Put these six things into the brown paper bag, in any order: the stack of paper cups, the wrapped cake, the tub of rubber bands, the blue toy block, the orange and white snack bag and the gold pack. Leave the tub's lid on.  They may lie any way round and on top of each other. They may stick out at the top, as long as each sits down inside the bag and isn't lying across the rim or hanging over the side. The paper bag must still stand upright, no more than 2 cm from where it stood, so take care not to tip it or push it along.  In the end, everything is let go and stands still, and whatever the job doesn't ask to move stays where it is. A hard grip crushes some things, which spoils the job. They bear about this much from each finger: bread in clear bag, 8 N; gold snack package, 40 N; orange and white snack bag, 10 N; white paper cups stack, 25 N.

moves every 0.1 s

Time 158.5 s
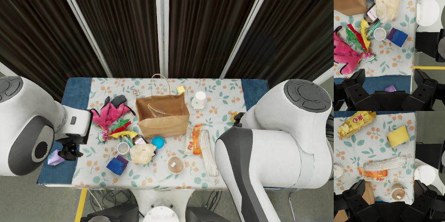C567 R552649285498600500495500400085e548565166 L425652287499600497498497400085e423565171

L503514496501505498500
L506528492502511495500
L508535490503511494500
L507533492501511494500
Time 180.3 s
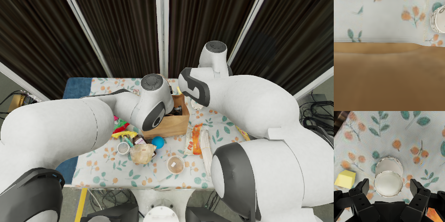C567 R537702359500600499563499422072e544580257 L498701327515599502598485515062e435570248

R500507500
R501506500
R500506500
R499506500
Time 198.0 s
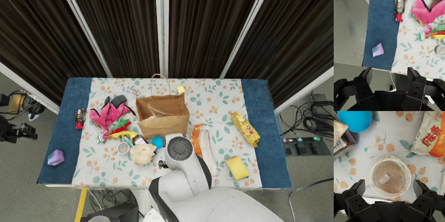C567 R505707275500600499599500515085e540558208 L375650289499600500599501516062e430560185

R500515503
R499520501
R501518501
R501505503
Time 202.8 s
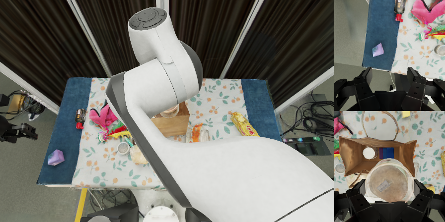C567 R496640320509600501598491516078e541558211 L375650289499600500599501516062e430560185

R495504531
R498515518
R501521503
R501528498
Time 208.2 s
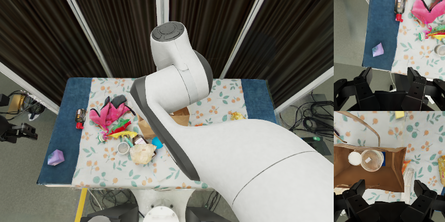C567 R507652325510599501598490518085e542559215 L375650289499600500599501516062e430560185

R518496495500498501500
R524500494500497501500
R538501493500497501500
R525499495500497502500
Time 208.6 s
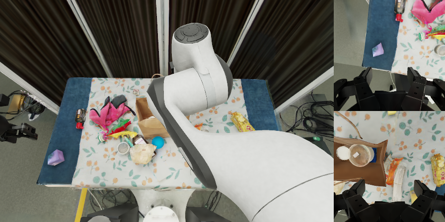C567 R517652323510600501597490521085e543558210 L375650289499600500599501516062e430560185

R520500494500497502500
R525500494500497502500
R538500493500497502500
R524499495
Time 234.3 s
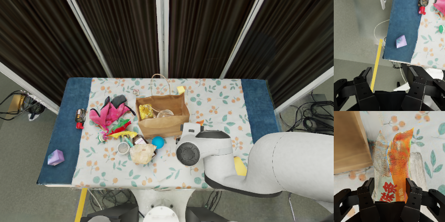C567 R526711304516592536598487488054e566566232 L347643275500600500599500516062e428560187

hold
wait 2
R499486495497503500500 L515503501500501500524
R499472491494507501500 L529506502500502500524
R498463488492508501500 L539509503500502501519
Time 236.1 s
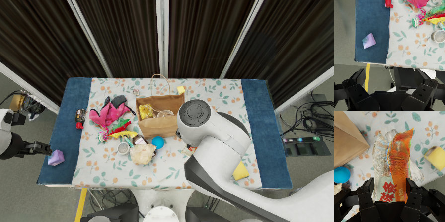C567 R523675291513599503590490457054e593571208 L385655277500600500600500509085e437566172

R500475494495506503500 L524509502
R499480493496506503500 L521508501
R497477491495507503500 L526510502500501500500
R497466490494509505500 L537515504
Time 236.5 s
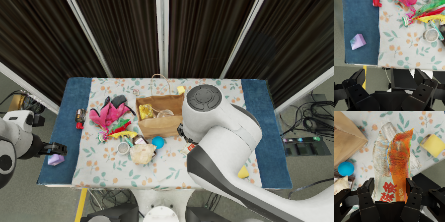C567 R522663288507600494584491447054e597573205 L398661278500600500600500506085e437568168

R499476495496506503500e510508499 L524510503500501500500
R498481494496506503500e509507500 L520508502500501500500
R495479493495508504500 L525509502500501500500
R494469493494509506500 L537514503500502500500
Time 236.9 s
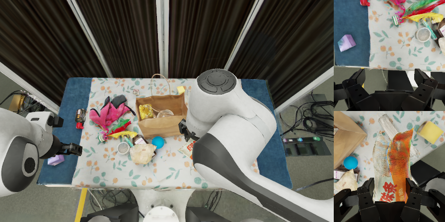C567 R521655285501599488579492440054e600575205 L407664279500600500600500504085e436568167

R498478496497506503500 L524510502
R496483495497506503500 L521508503
R493482495496508504500 L525510503501501499500
R492473496495509506500 L537515503500502500500
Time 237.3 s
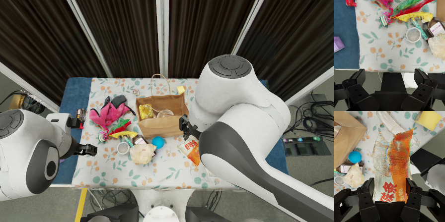C567 R518645284492598482572493431054e601576204 L420669280500600500600500502085e435568166

R497481498497505504500 L524511502
R493486499497506504500 L521509503500501500500
R489486500496508505500 L526510504
R486480503495509507500 L537515503500502500500
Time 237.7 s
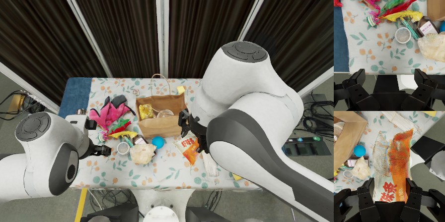C567 R514638283482596479565495424054e601576204 L431673280499600501600501500085e433567168

R492486502497506504500 L524511503
R488495507497506503500 L521509504
R481498512497508505500 L526511504500501499500
R474496518496509507500 L538515504
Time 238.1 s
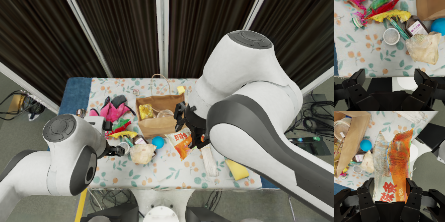C567 R508635287473594477557496418054e599575206 L441678281499600501600501498085e432565172

R484497512497506504500 L525510503499501500500
R487498515497506504500 L521508503499501500500
R485499520497508506500 L526510503500501499500
R480500527497509507500e493499521 L537515503500502499500
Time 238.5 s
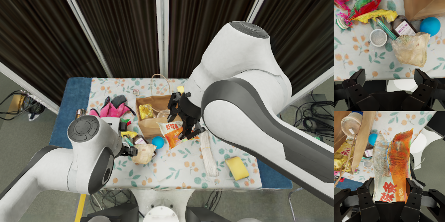C567 R503634293465591477549497413054e596573210 L450681282499600501600501496085e432563178

R486501517498505504500 L525511503
R489499518498506504500 L522509504
R492499524498508506500 L526510503500501500500
R489500532498509508500 L537516502
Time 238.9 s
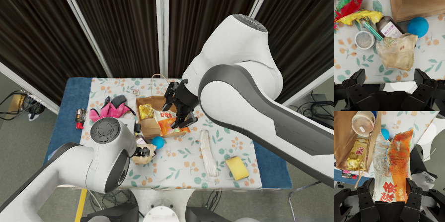C567 R497634303454587480538498408054e594573217 L463686282499600501600501494085e433560186

R490501519498505505500 L525511503
R492500522498506505500 L508504503
R493498529498509506500 L498499502
R492500536498510507500
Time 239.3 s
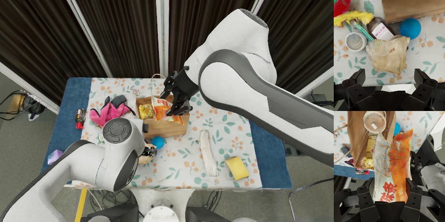C567 R494634314445582484527499404054e592573222 L467688283500600501600500494085e434559191

R490505533498509507500
R489508534499510507500
R494508526499507506500
R497514511499503503500
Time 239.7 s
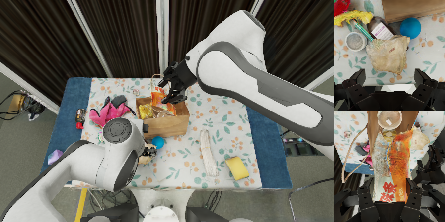C567 R491637325437577489516500401054e590574228 L467688283500600501600500494085e434559191

R498519502
R497531501
R496535501
R497525501 Le505501498
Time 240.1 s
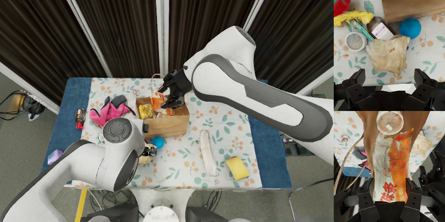C567 R490648325436577489516499401054e590575231 L467688283500600501600500494085e434559191

R499519501 Le505501498
R500516500
R499519500
R498514500
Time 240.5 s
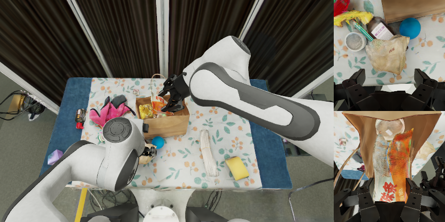C567 R490655325436576489516500401054e590577233 L467688283500600501600500494085e435559191

R499510501
R499509500
R499510500
R499509500
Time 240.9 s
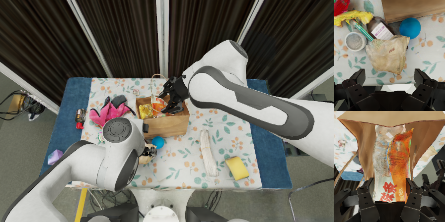C567 R490658325436576490516500401054e590577234 L467688283500600501600500494085e435559191

R499508500
R499509500
R499508500
R499504500
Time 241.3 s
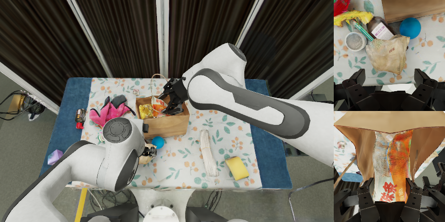C567 R490661325436576490516500401054e590578235 L467688283500600501600500494085e435559191

Re498499500
R499501500500500500509
R499501500500500500509
R500501500500500500506
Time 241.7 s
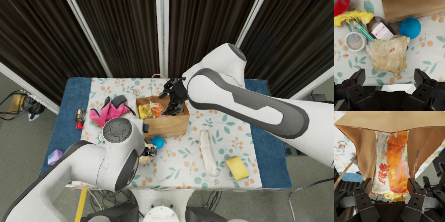C567 R490661326436577490516500401063e590577235 L467688283500600501600500494085e435559191

hold
hold
hold
hold
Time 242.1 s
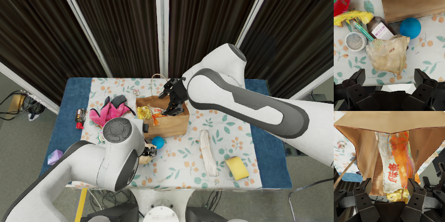C567 R490661325436576490516500401063e590577235 L467688283500600501600500494085e435559191

hold
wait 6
R506487501 L500513501499502500500
R512474502 L500527502
R517464502 L499534503
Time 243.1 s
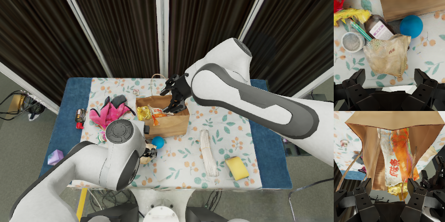C567 R493654327436576490516500401063e591577233 L467695283500600500600500492085e436559197

R517465500 L499530503
R508482499 L500522501
R502494498 L501522500
R499503499 L500520501
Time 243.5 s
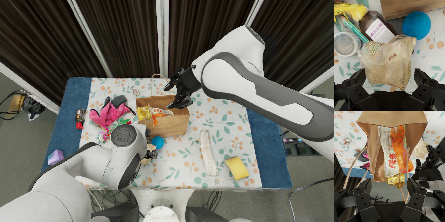C567 R496647326436576490516500401063e592576229 L467703283500600500600500492085e436558209

L500516501
L500507501
hold
L500500500500501500484
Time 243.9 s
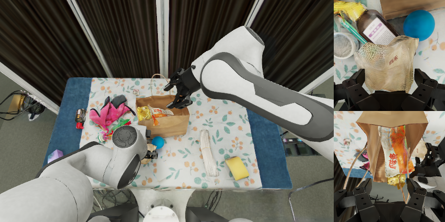C567 R496648327436576490516500401063e592576230 L467707284500600500600500492083e436559215

L500500500500501500484
L500500500500501500488
hold
hold
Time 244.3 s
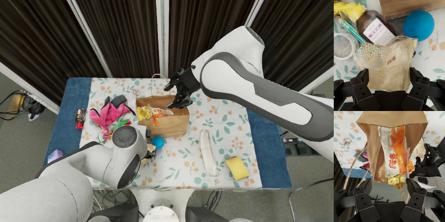C567 R496648327436576490516500401063e592576230 L467707284500600500600500492069e436559215

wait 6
L500491500
L500484500
L500479501
L501487500
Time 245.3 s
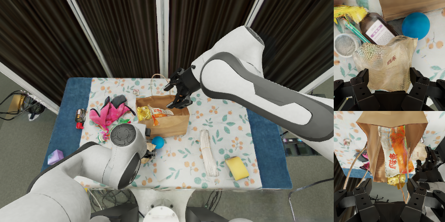C567 R496648327436576490516500401063e592576230 L467702284500600500600500491069e436558207

L500492500
L500492500
L500489501
L501490500
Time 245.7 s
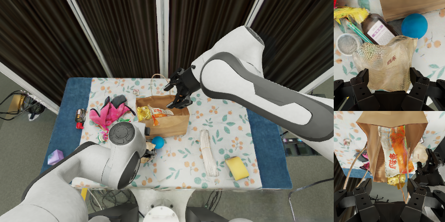C567 R496648327436576490516500401063e592576230 L467699284500600500600500491069e436558204

L501492500
L501492500
L501491501
L500493500
